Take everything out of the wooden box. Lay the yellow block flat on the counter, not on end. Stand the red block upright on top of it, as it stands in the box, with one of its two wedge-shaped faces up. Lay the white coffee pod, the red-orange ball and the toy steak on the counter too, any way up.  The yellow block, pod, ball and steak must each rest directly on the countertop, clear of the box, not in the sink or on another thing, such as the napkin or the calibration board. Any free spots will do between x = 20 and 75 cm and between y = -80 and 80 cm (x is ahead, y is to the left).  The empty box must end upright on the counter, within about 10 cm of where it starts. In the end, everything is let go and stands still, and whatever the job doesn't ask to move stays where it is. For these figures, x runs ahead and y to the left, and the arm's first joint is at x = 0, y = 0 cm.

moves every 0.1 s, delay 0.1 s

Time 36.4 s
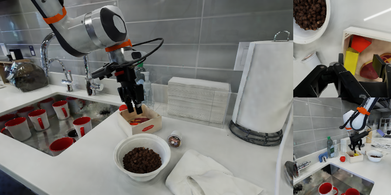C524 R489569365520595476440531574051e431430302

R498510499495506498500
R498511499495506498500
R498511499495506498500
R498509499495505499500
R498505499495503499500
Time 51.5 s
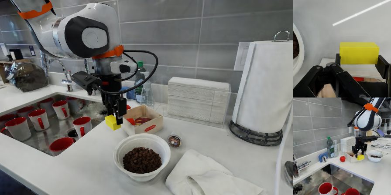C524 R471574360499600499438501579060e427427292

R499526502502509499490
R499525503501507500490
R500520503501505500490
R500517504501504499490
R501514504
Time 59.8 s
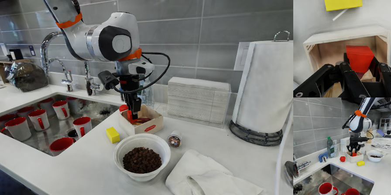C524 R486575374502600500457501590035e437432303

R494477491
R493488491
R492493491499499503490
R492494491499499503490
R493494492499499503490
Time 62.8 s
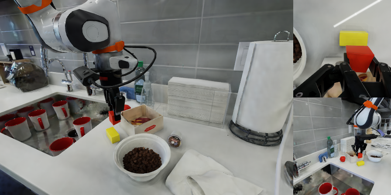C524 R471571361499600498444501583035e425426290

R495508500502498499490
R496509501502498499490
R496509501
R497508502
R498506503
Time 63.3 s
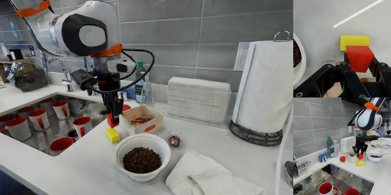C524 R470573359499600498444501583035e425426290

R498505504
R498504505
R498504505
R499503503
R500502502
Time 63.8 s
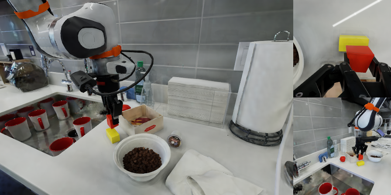C524 R470573360499600499443500582035e425426290

hold
hold
hold
hold
hold
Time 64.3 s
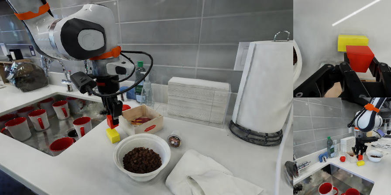C524 R470574360500600500443500582035e426426291

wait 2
R499504497
R497508495500501500490
R497510494
R497509495
R498509496
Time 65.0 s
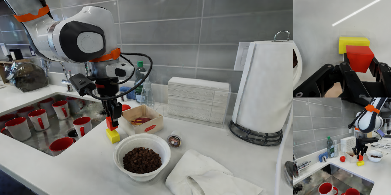C524 R469576359500600500443500582035e426427291

R499509498
R499510498
R499511498
R499509498
R499506499500501499533
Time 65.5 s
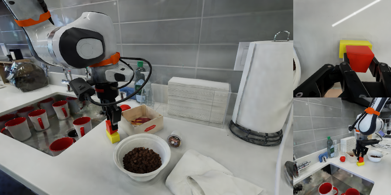C524 R469579359499600500443500582035e428427293

R500504499500501499533
R500503499500501499533
R500503498499501500525
R500502499499501500517
R500501499499501500508
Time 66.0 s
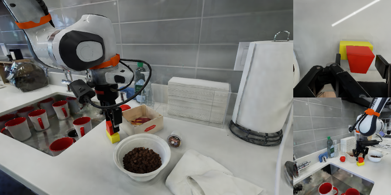C524 R468580359500600500443499582064e428427294

hold
hold
hold
hold
R500489500
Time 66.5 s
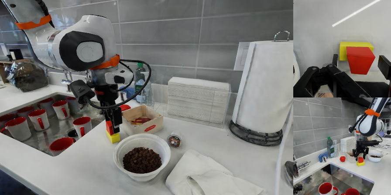C524 R468580358500600500444500583068e428427294

R500478500
R503458504500501500500
R506441508
R513447519500506500500
R518460527501511500500
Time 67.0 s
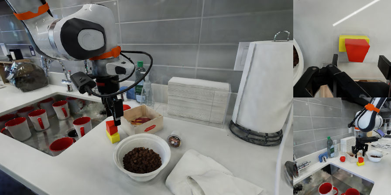C524 R470572361500600500445500583068e426426291

R520477531500513501500
R523490535499514502500
R526498538498514502500
R528502540498514502500
R529504542498514502468
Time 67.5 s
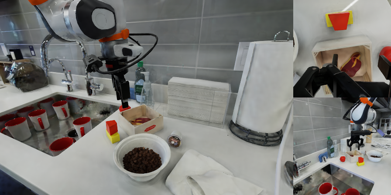C524 R478562373502600502459499591068e426427291

R530504542497514503468
R530504542497514503471
R522503531498510502480
R519506527498509502489
R516508523498509502500
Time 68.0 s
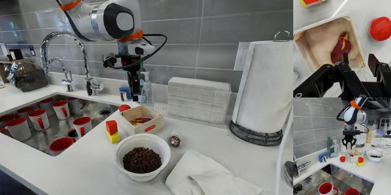C524 R488563386502600502475499597036e435431303

R515508522498509502500
R513507520498508502500
R509505515498505502500
R505507510498504501500
R502507506498503501500
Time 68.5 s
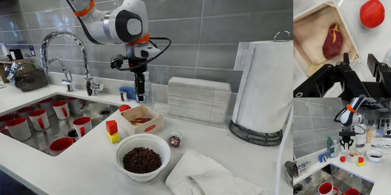C524 R493567393501600502485499599035e440435309

R500508504498502501500
R499508504499502501500
R499508505
R500509505499502501500
R500507506
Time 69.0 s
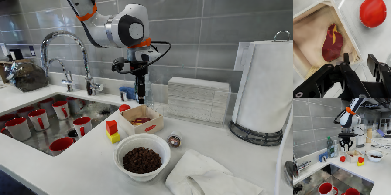C524 R493570393500600500489500599035e441436311

R501504506
R500501506
R500499506
R500499505
R500499505
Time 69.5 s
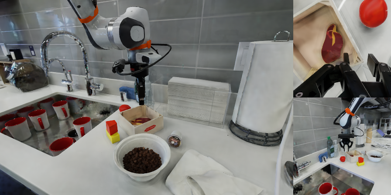C524 R494571393500600499490501599035e442437312

R499500504
R499500503
hold
hold
hold
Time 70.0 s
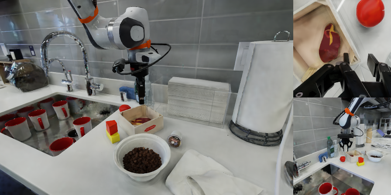C524 R494571394500600500489500599035e442438313

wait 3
R499508499
R500517499
R500525500
R501530502
R502531505
R502530507
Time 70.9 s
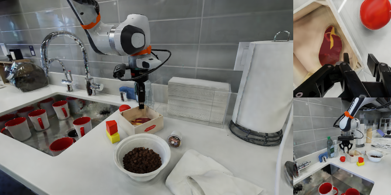C524 R493578393499600498490502599035e444440316

R503525507
R503521507
R503517505
R503514504
R503510504
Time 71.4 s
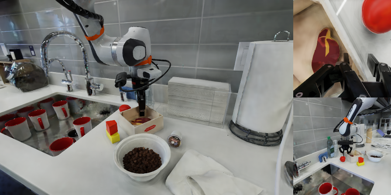C524 R493586394499600498490502599035e447444320

R502508503
R502506503
R502504503
R502503503
R502503503
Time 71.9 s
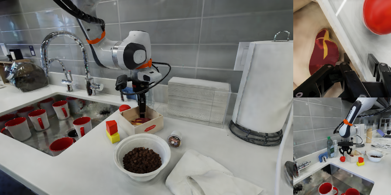C524 R493589395499600498490502599035e448445322

R502502502
R502502502
R503503498502501499513
R504504494502501499513
R504505490501500499519
R503505488501500499510
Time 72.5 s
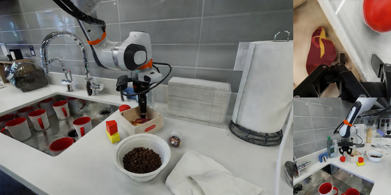C524 R495590395499600499490501600048e448446322

R501505487501500500513
R501504488501499500506
R500504488501499500506
R500503489
R500503489
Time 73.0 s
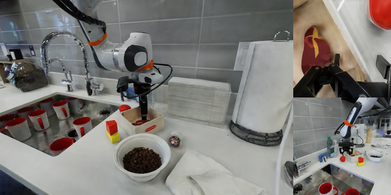C524 R495590393500600499491501600063e449446322

R499503488
R499503488
R499503488
R499503488
R499503488
R499490489
R498478492
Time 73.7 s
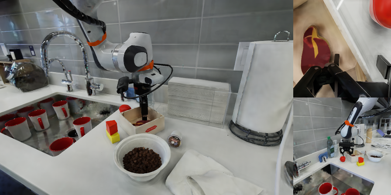C524 R496590392501600500491500600064e448445321

R497456497
R496436502
R492433490500505501500
R490439477500511501500
R487461462500518501500
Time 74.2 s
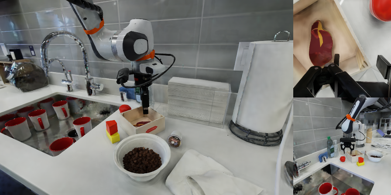C524 R497578390501600500492500600064e445439315

R486479454500523502500
R487489463500519502500
R489502476500513501500
R492510489501509500500
R494515496502507500500
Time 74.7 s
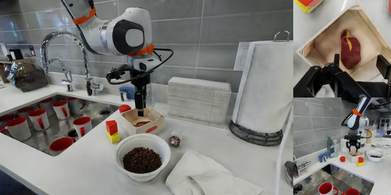C524 R495575375500600498511502599064e440433306

R496516499502505500500
R499510503502504500500
R501509506501504500500
R502507509501504500500
R502507510502503500500
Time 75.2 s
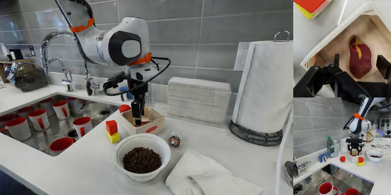C524 R493581371500600498514502599064e441434307

R502507511502503500500
R502507510501503500500
R502507510
R502506510
R502503511
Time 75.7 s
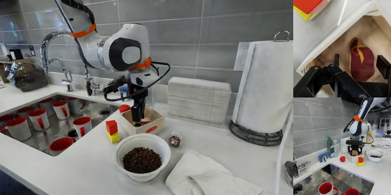C524 R493585371500600499514501599064e443436309

R503500511
R503498512
R503496512
R503496512
R503496512
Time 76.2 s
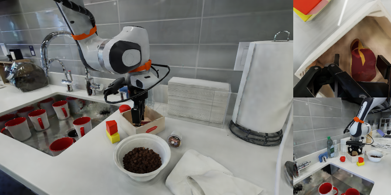C524 R493586371500600498514502599064e443436310

R502496511
R501498509
R499500506
R499501502
hold
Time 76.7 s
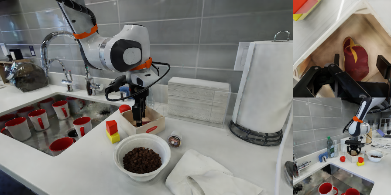C524 R493585374501600500517500599064e443437310

hold
R500499498
R500499498
R500499498
R500499498
hold
